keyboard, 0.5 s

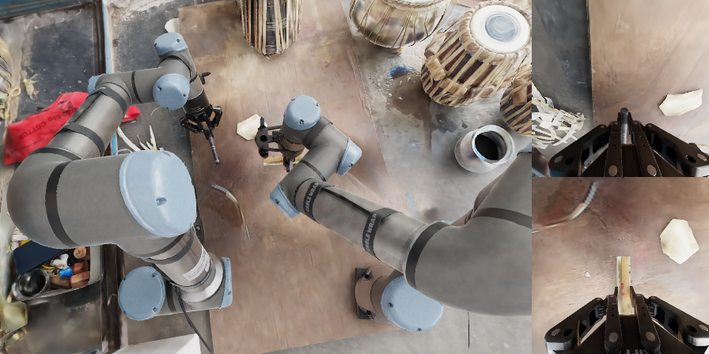R 36 927 305, -8 100 -2, -5 1 100, 26. L -208 925 390, 14 92 -37, 95 -2 30, 15. Camera 968, -3 97 26, 100 3 0

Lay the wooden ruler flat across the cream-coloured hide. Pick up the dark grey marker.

R> a17 w22 q3 x26 L> a3 r1 k1 q5 x14
